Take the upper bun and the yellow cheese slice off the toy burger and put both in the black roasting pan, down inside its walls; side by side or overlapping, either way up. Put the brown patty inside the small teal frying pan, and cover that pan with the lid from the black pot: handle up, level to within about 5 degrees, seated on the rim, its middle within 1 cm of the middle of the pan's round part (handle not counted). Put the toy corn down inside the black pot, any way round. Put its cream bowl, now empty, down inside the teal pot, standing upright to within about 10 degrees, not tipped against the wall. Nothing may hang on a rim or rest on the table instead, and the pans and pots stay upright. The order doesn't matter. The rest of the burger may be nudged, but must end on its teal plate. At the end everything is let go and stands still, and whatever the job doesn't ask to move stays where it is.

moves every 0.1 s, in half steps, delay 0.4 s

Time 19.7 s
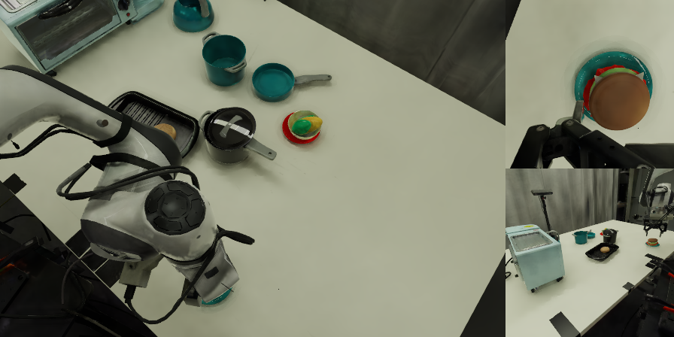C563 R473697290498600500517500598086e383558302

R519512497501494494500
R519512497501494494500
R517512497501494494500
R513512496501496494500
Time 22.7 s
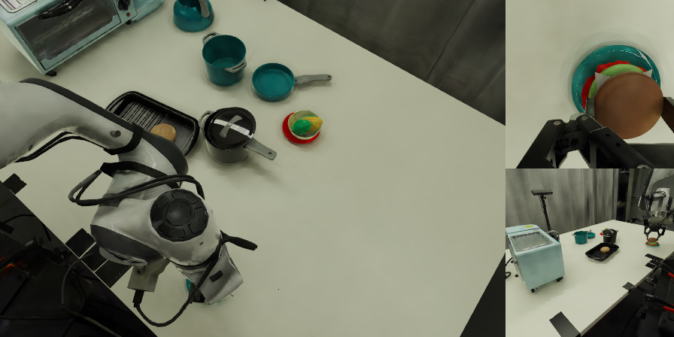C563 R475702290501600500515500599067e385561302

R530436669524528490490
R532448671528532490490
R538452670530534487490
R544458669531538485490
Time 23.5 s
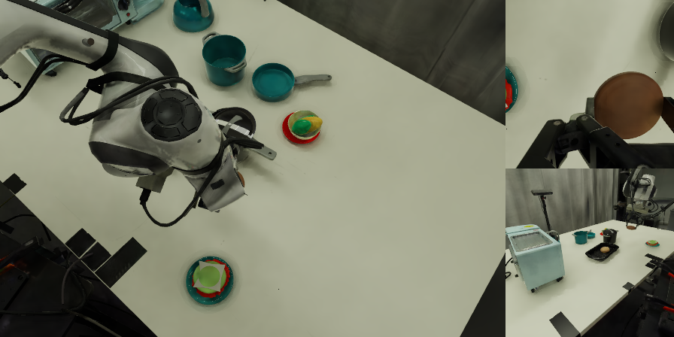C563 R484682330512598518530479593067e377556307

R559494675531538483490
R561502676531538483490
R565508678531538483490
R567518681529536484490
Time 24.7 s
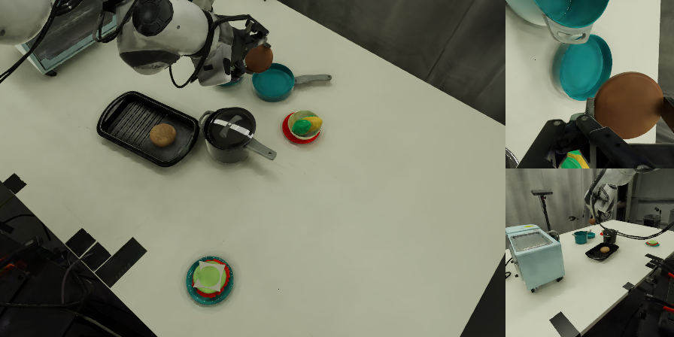C563 R502676409549575544556434550067e379585332

R517496511503504496490
R513498508
R509504507
R505510505
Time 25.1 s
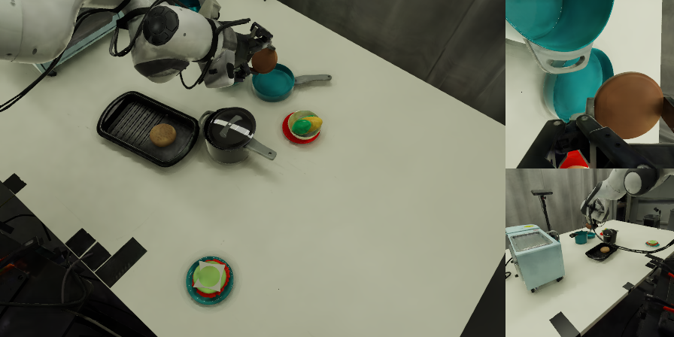C563 R505685416553572544556431546067e380600336

R502512502
R500508502
hold
hold
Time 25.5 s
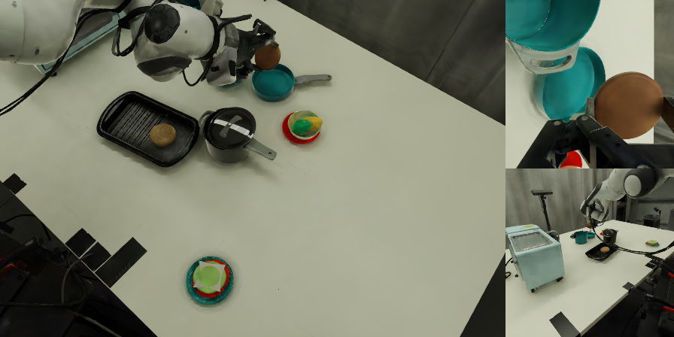C563 R507683417555571544555430544067e381601336

R500494500
R498496498
hold
hold
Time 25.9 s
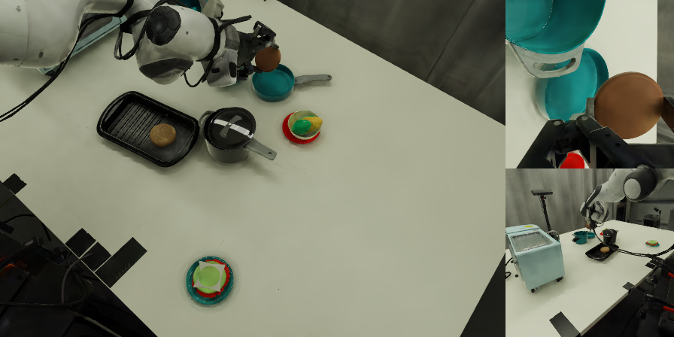C563 R507685417555571544556430544067e381603336

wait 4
R502514498
R509528497
R516546501498498502490
R524558502495498503490
R527566508
R528570513497496504490
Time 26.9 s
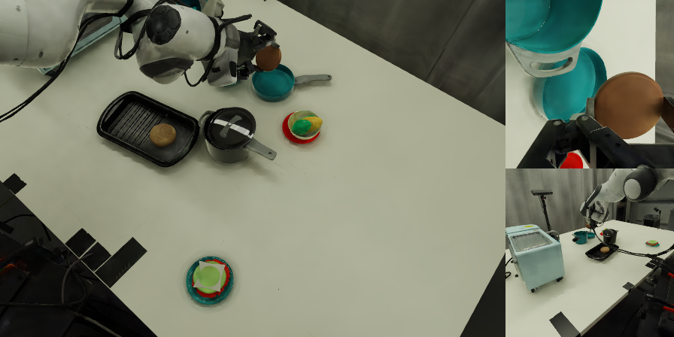C563 R507685417555571544555430544067e381604336

R524562516
R520552517
R514540516
R510534516
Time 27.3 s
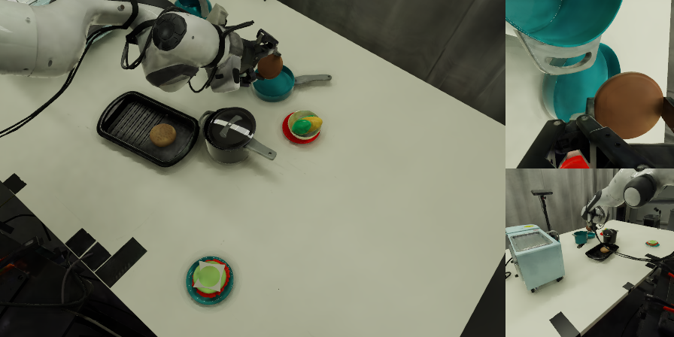C563 R509692416554573542556432546067e382610335

R506530513
R506528511
R505522509
R503516507
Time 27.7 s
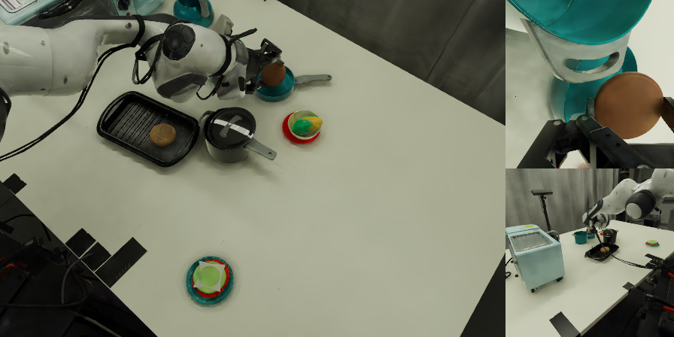C563 R511699417554573541556432547067e384621332

R503510507
R501506504
R501504504
R502506502
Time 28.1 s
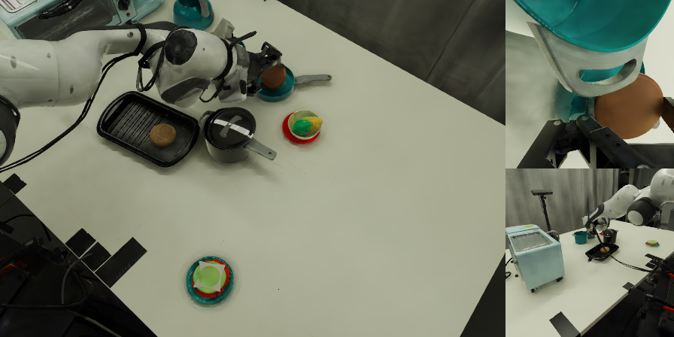C563 R511702418554573542556432547067e385627331

R504504503
R504502503
hold
R499498504
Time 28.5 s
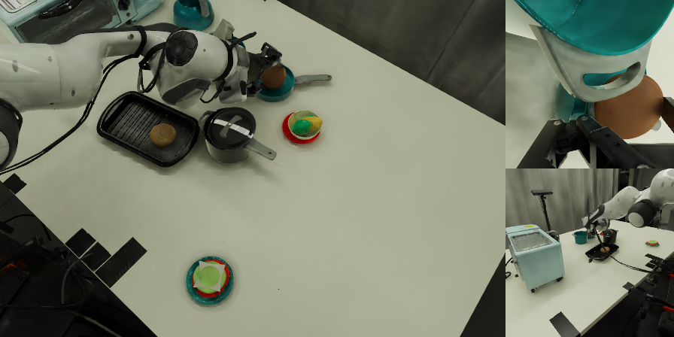C563 R511703418554573542556432547067e385628330

R497498504
hold
hold
hold
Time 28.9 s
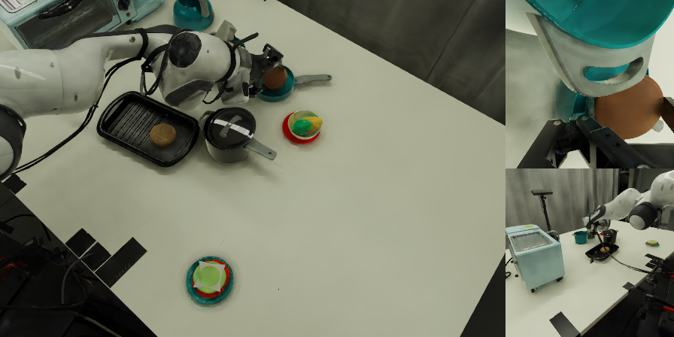C563 R512704418553573543556432547067e386631328

hold
R498500500500500500514
R498500500500500500507
R498498500500500500507
R498500500
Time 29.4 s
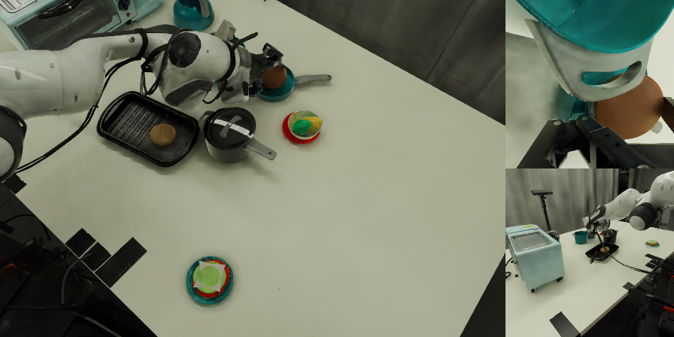C563 R512704418553573543556432547067e386631328

R498500500
R500500498
hold
hold
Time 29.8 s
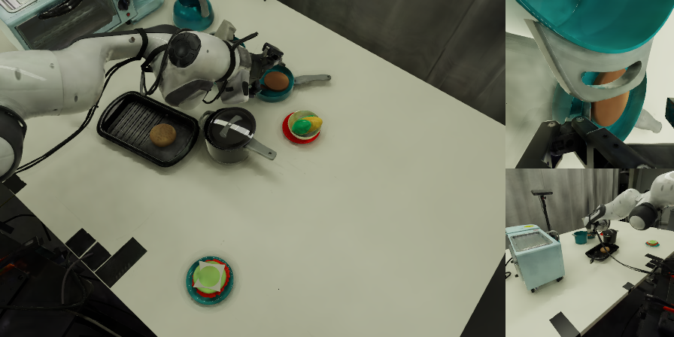C563 R512704418553573543556432547073e386631328

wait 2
R491484493
R480470485
R464432472492498487500
R449400462481496477500
R437384439460480461500
R425406401438468456500
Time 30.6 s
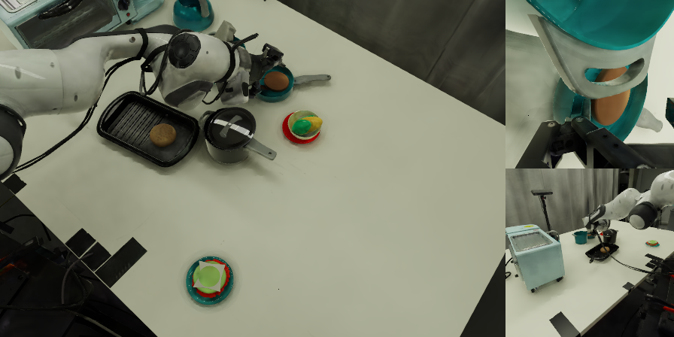C563 R512703418553573543556431547073e385628329

R417474349421460463465
R413540308409458471465
R408590289406454481467
R406606291407450485477
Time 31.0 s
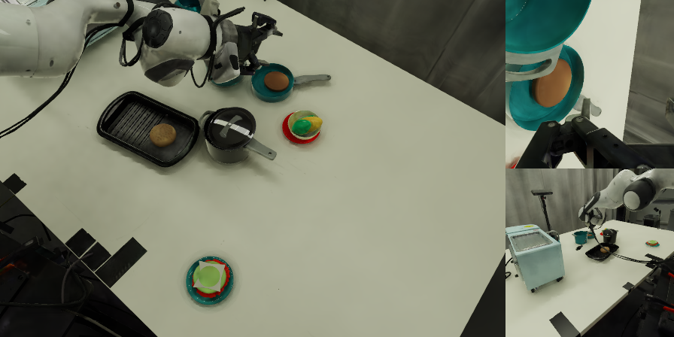C563 R510677423566560546534422553073e381609336

R401598304413444488486
R404568325421438488500
R415530347432430483500
R430498363439424478500
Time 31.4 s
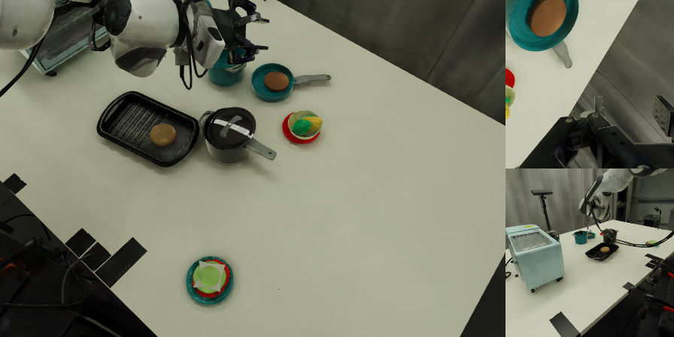C563 R504665411572557541501441581047e379585332

R439492363444420473500
R443498359448418472500
R457506378461434476500
R472510398473452481500
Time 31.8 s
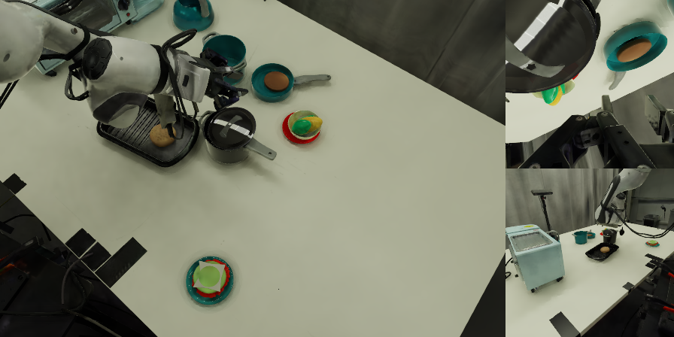C563 R491678391565567537473474593038e382573321

R492504434484474485500
R508496465493488491500
R519490483497496493500
R527486486
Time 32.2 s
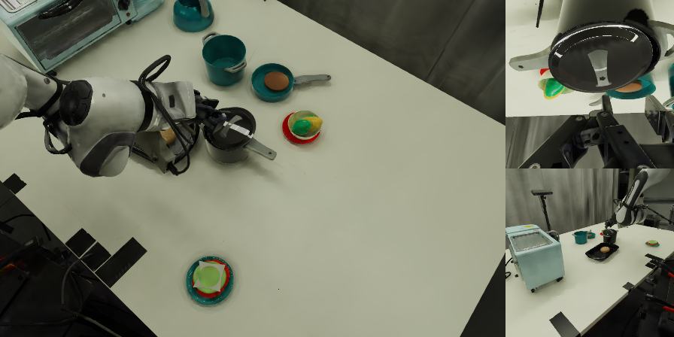C563 R480679374555570545435503576038e387563302

R534486479
R537490473499504496500
R534492475
R527496482
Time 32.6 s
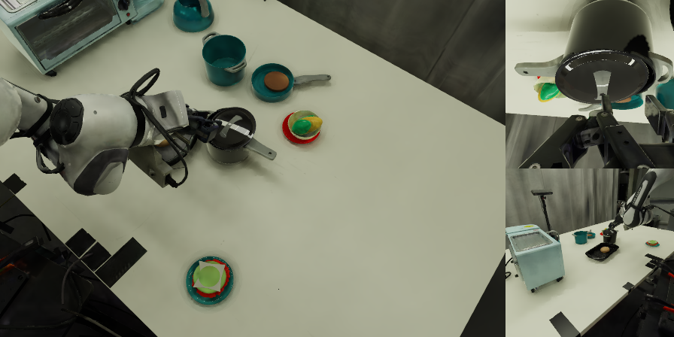C563 R475681369552571547426510566038e388561297

R519500493
R510502502
R505504507
R501506506
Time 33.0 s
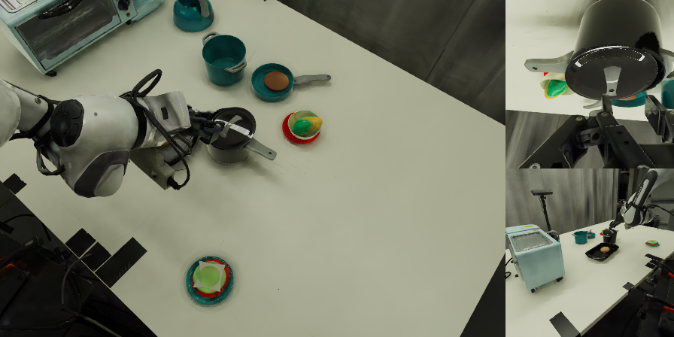C563 R477680367553571546427511567038e388561296

R501508506
R499508506
R501508504
R502508502
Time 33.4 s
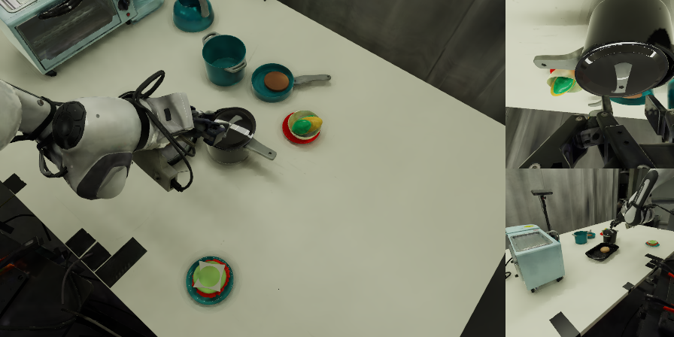C563 R479679366554570546427512567038e388561296

R502504500
hold
hold
hold
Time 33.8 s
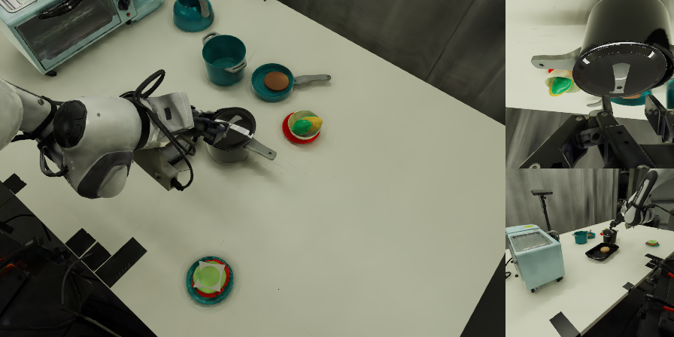C563 R479679366554570546427512567038e388561296

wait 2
R509508507
R520516515500498500500
R529526521
R532536525
R528536525
R523534522
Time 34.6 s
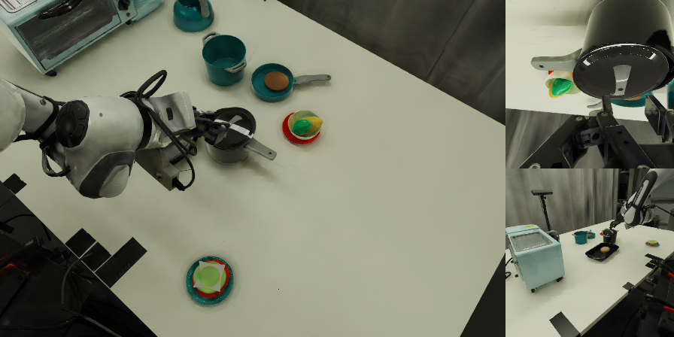C563 R480680367554571546427512567038e389562296

R516522515
R511512508
R508504503
R506500501
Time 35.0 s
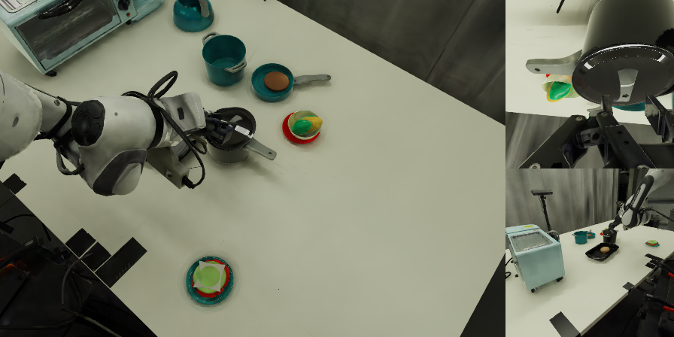C563 R483684369553571546426512567038e391566298

hold
hold
hold
hold
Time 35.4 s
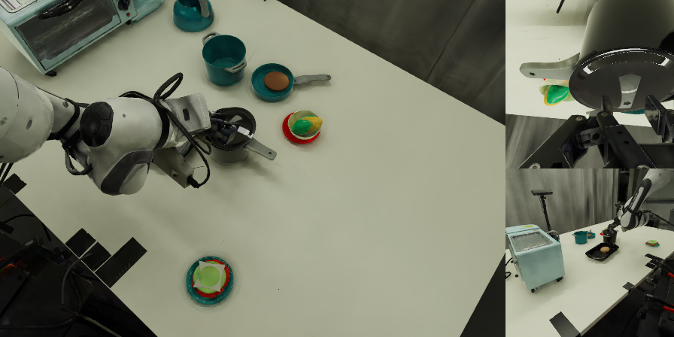C563 R484686371553571546426512567038e393569299

R498500500498498500462
R500500500498498500462
R500498500500500500465
R500498500500500500474
R500500500500500500484
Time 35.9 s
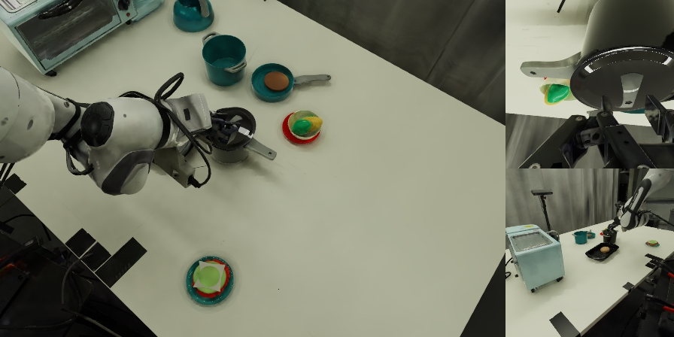C563 R485686371553571546426512567038e393569299

R500500500500500500490
R500500500500500500490
R500500500500500500490
hold
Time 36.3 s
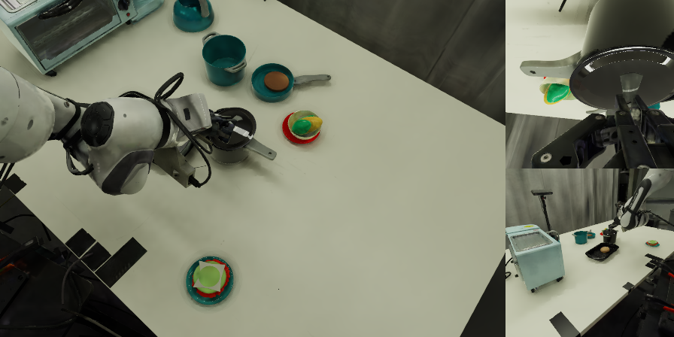C563 R485686371553571547426512566011e393569299

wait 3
R500484500
R500468500
R514446525499506506490
R527426547500512512490
R549434589501520520490
R566452620504528527490
R575484643510532528490
R583512655512534524490
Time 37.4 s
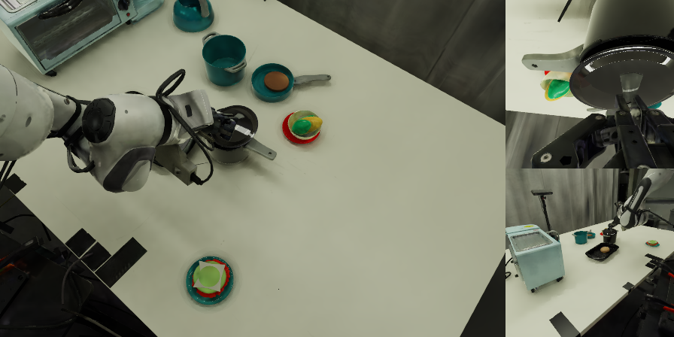C563 R487684372553571546426513566011e392569299

R585540639514534514490
R586556623511534508490
R580562608508534501490
R575558599507536497490
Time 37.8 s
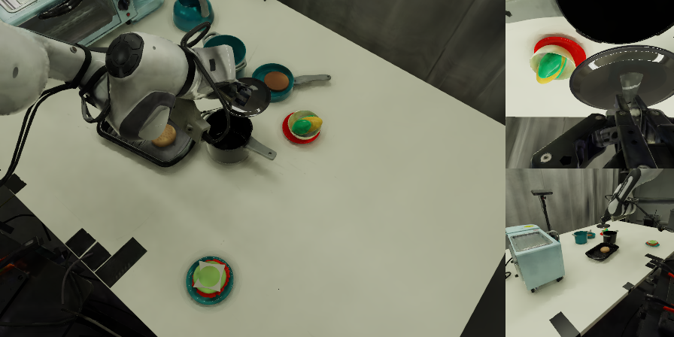C563 R495676388549578540432505573011e390570306

R565546587505532495490
R555538577505526493490
R540524557505518495490
R529514535507512495490
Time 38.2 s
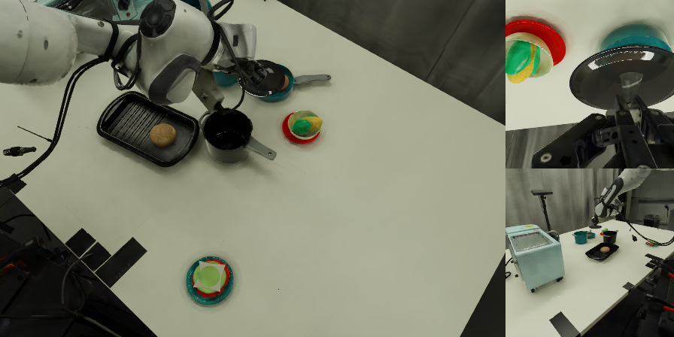C563 R503681402550579535442500582011e390583319

R522506518509510497490
R515502506508508501490
R510502504506508503490
R506502503506508503490
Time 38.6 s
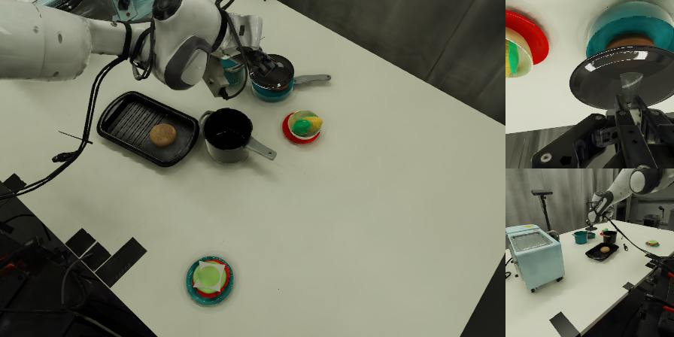C563 R510687413556578528453503588011e388602328

R504502501504506503490
R500504500
R498504500
hold
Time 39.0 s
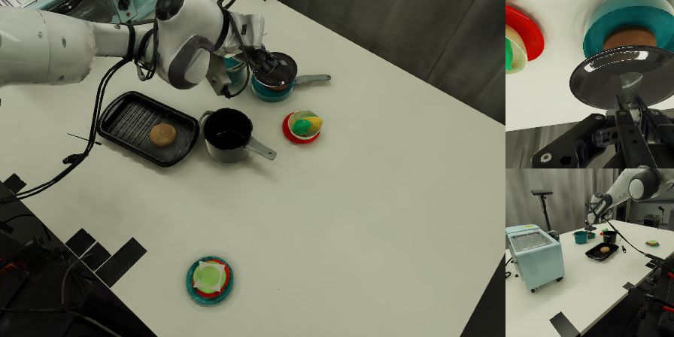C563 R512687415557577528454502589011e388607329

hold
hold
hold
hold
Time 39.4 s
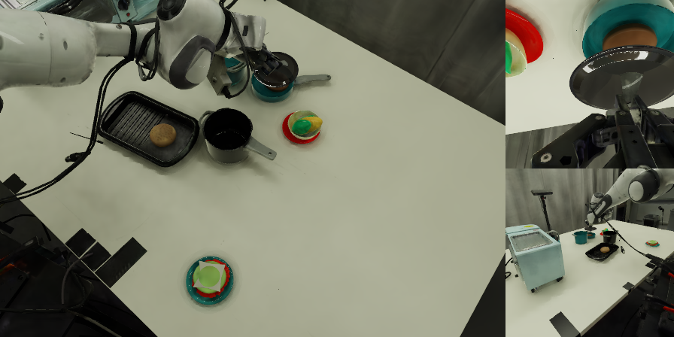C563 R513688415557577528456500590011e389608329

R497514504
R497528508500498502490
R496544514
R495554517500496502490
R496550515
R498542514
R502530511
R505524507
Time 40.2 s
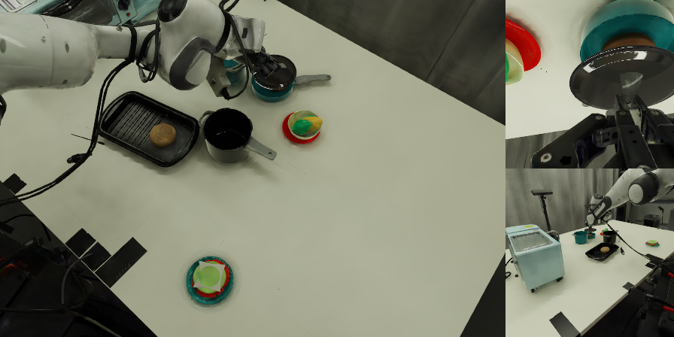C563 R512690415556578527456501590011e388610329

R508512503
R510506500
R511500498
R509498495
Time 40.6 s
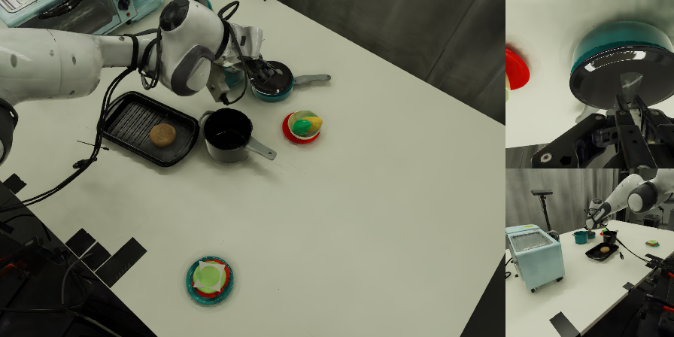C563 R510698417555579527455501589011e388618329

R509498495
R507500495
R507500497
hold
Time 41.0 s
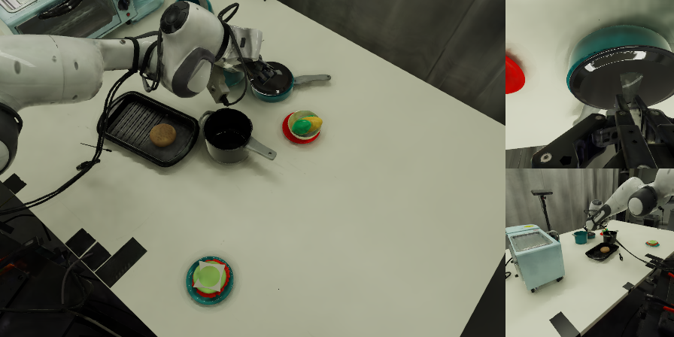C563 R510700418556578527454501589011e388621328

hold
hold
hold
hold
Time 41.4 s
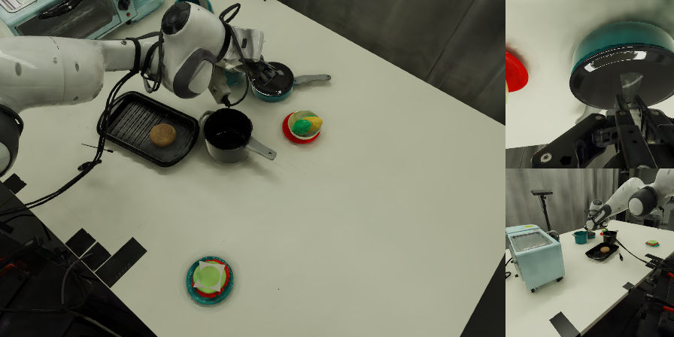C563 R511699417556578528455501589011e389622328

hold
hold
hold
R500500498500498500516
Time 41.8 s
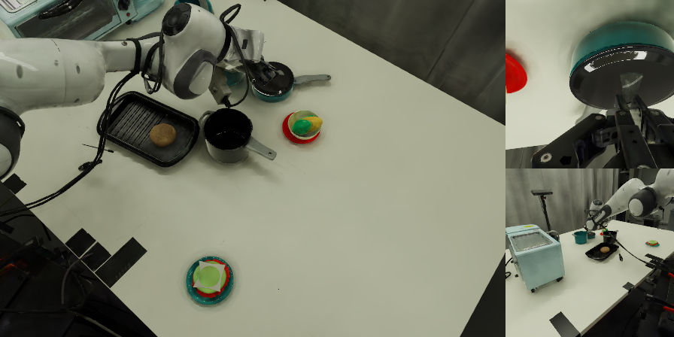C563 R511700418556578528455500589011e389622327

R500500498500498500516
R500500498500498498516
R500498500498498498507
hold
hold
